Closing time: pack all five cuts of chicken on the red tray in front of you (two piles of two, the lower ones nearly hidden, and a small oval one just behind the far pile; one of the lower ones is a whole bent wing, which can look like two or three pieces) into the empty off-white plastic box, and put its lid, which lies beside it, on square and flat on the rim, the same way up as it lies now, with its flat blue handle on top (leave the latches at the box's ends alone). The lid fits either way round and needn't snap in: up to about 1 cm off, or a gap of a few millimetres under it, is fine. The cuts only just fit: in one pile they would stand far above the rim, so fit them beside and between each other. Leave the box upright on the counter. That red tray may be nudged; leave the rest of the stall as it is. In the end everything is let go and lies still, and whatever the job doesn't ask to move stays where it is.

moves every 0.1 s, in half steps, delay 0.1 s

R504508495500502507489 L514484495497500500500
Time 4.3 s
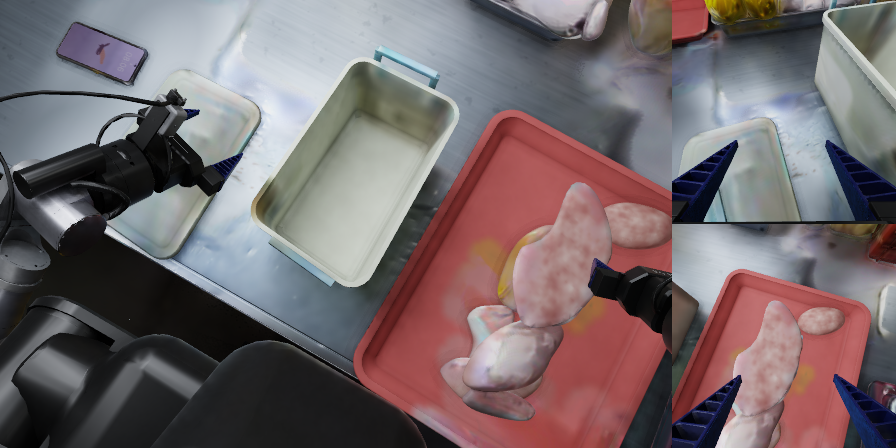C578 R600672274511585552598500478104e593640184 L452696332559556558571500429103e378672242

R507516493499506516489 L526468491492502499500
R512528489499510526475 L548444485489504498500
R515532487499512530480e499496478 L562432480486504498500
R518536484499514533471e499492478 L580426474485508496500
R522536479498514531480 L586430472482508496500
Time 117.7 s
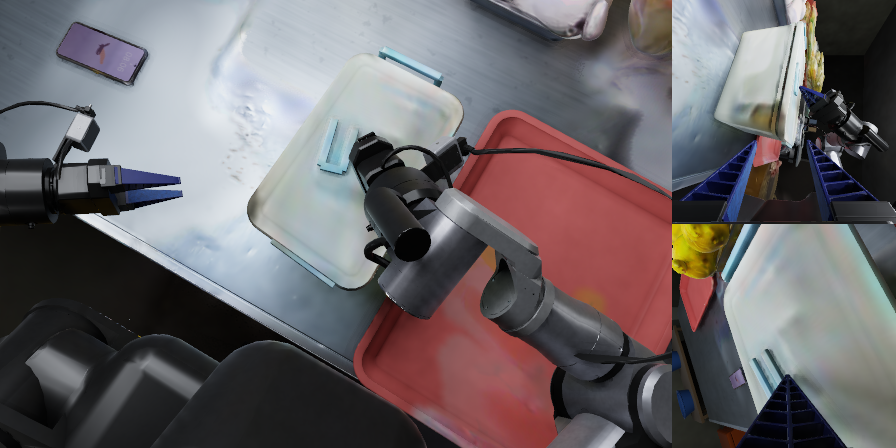C578 R508680317483575563539564434000e574641236 L444676304595525516524403505059e365650232

R505478514
R513486525
R522492541
R527494555
R534496567
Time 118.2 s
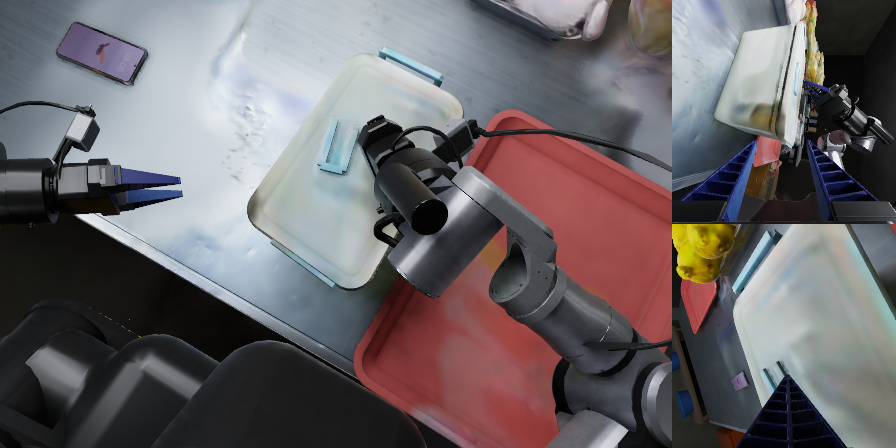C578 R512678324483576563540564434000e573639238 L444676304595525516524403505059e365650232

R535496573
R532496561
R524496547
R511504529
R503512515
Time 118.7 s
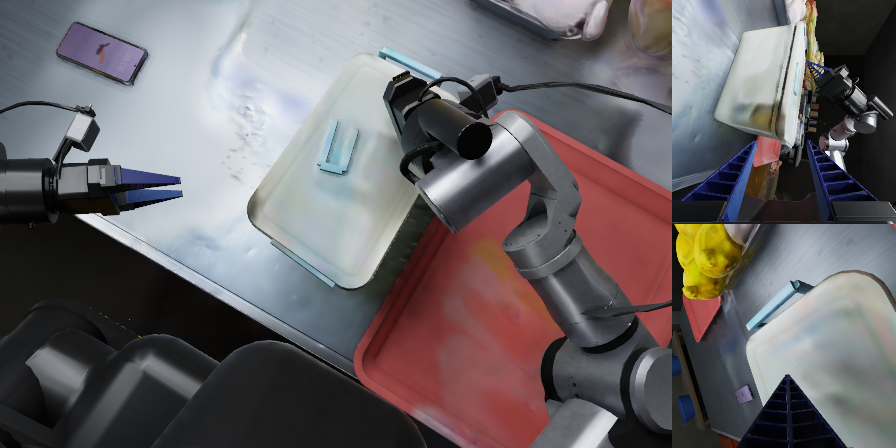C578 R520678337483575563539564434000e570638241 L444676304595525516524403505059e365650232

R497512507
R498510501
R497506502e497514500
R496506501e497514500
R496506498
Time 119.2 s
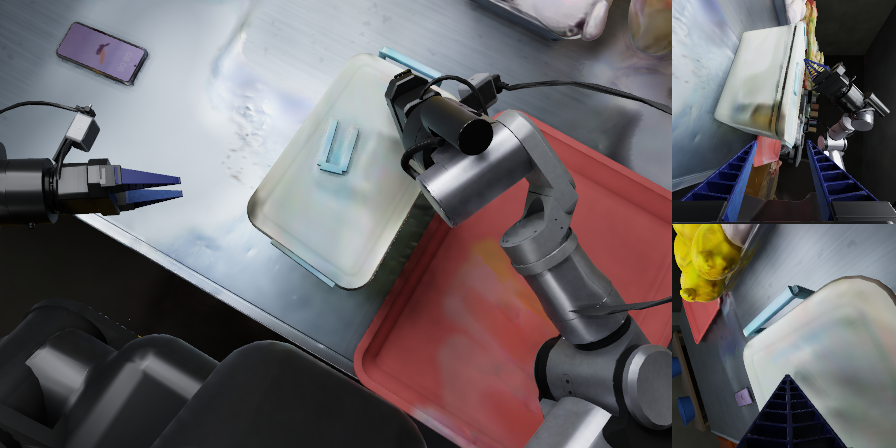C578 R519681338483575563539564434000e570640241 L444676304595525516524403505059e365650232

R500508497
R501510494
R502510496
R502510496
R502508496
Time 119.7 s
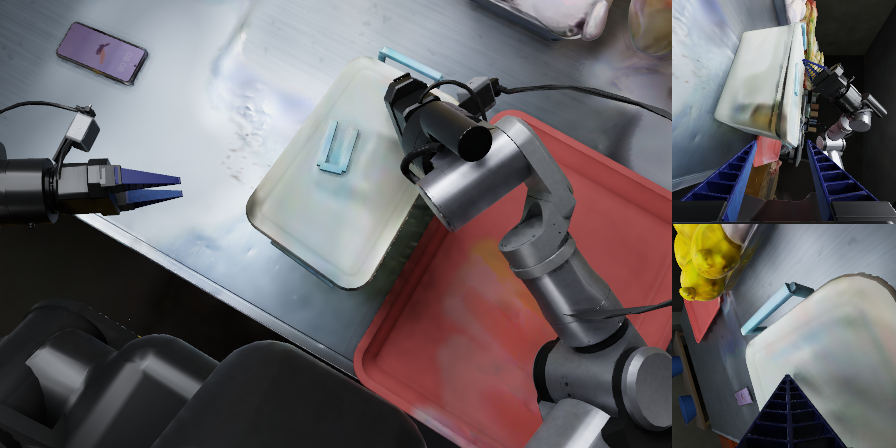C578 R519681338482574564539565435000e570641241 L444676304595525516524403505059e365650232

R502508496
R500508497
R500508497
R502508496
R502508496
R500508497
R500508497
R500508497
R500508497
R502508496
R502508496
R502504499
R501500502
R502498503
R502496503
R502492503
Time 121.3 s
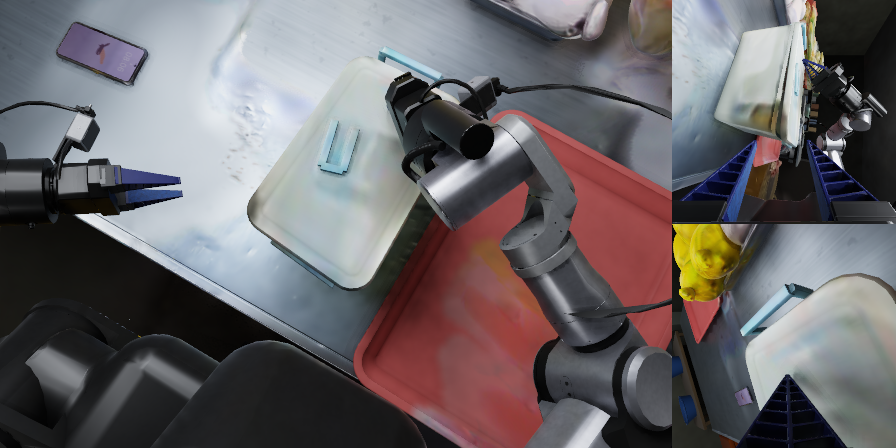C578 R520681338482575564539565435000e570640241 L444676304595525516524403505059e365650232

R501488504
R500478503
R498468501
R496468484
R494472467
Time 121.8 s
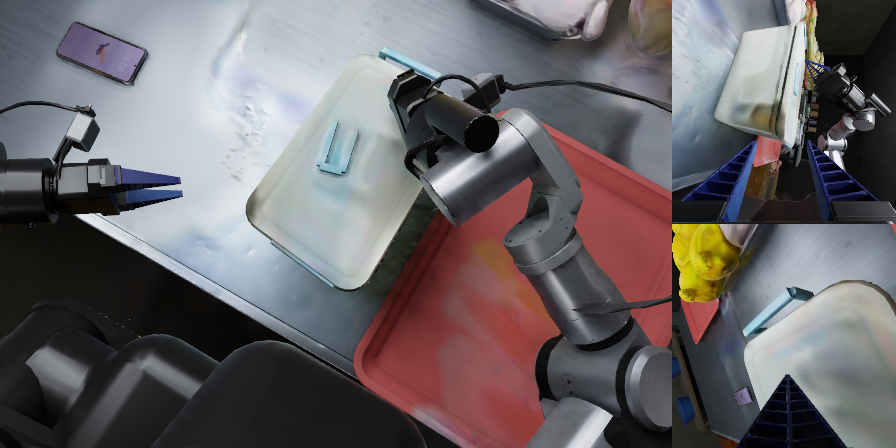C578 R521678336483576563539564433000e571639240 L444676304595525516524403505059e365650232

R490480463
R490482465
R493486483
R496490498
R500492503
